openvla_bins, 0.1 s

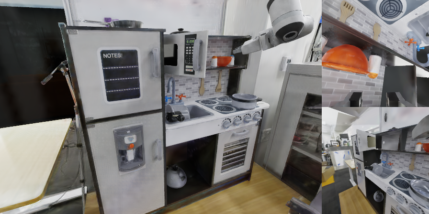R 390 -293 807, -77 17 61, -49 45 -75, 28. Camera 290, -3 -94 -33

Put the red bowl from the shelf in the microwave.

121 127 134 128 128 128 99
